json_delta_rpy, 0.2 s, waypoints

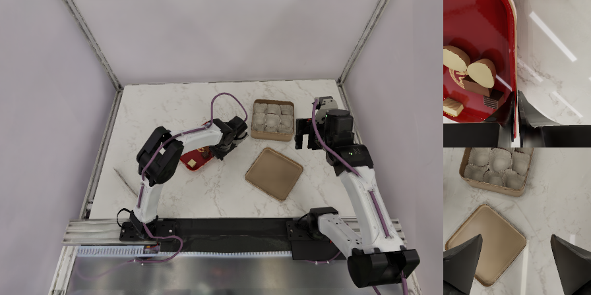R 267 -275 233, 80 8 -59, 10 -99 0, 87. L 308 57 30, 30 8 -95, -72 -63 -28, 3. Camera -190 -5 945, 50 4 -86, 0 -100 -4

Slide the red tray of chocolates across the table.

{"right": {"position": {"x": 0.5, "y": 0.1, "z": -0.5}, "rotation": {"roll": 0.2, "pitch": -0.6, "yaw": 0.1}}, "left": {"position": {"x": -62.7, "y": -74.5, "z": 10.8}, "rotation": {"roll": 2.8, "pitch": -1.6, "yaw": 15.3}, "grip": 0.00}}
